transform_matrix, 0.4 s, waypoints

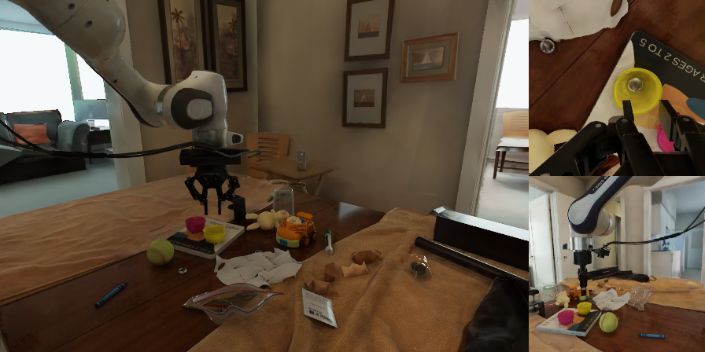R 625 225 108, 0 2 -100, -80 60 1, 31. Camera 207 -453 415, 64 72 -26, 75 -66 -1
matrix: -0.601 -0.799 0.000 0.625 -0.799 0.601 0.019 0.225 -0.016 0.011 -1.000 0.108; gripper: 0.031

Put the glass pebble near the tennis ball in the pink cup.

matrix: -0.479 -0.878 -0.003 0.516 -0.878 0.479 0.003 0.176 -0.001 0.005 -1.000 0.125; gripper: 0.040
